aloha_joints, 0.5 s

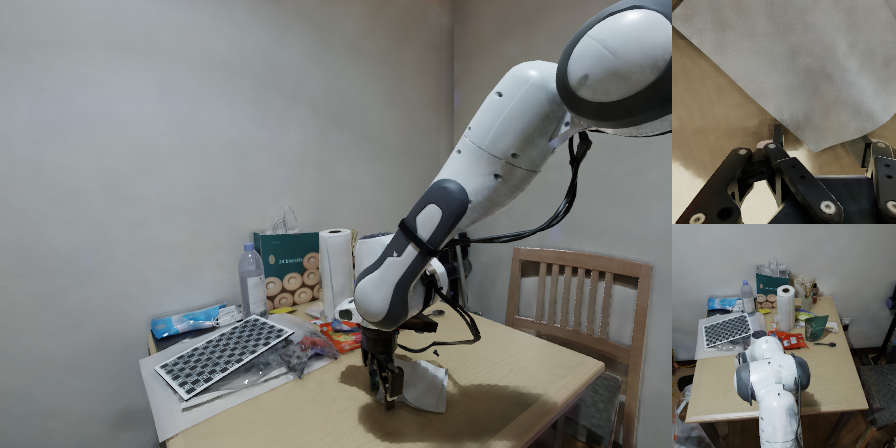R joints 0 40 4 -106 -4 147 -67, 635 41 10, 0 -1 -100, -97 26 0, 61. Camera 170 464 474, 81 -57 -15, -58 -81 -5
[0.007, 0.706, 0.066, -1.848, -0.077, 2.566, -1.170, 0.69]

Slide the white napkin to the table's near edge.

[-0.093, 0.689, -0.017, -1.860, 0.038, 2.561, -0.991, 0.68]
